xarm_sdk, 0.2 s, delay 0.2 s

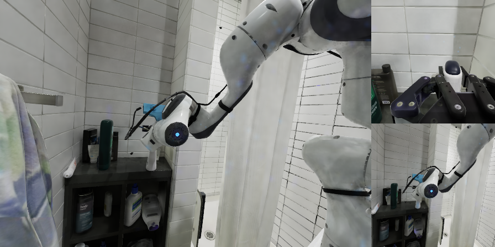R 641 278 493, 98 -16 -8, -17 -99 0, 33. Camera -23 520 583, 84 -54 -7, -53 -84 10
arm.set_servo_cartesian([640.8, 277.6, 492.6, 179.8, -85.4, -9.3])
arm.set_gripper_position(317)

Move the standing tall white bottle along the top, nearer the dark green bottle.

arm.set_servo_cartesian([629.0, 279.2, 513.2, 179.7, -85.3, -9.2])
arm.set_gripper_position(3)
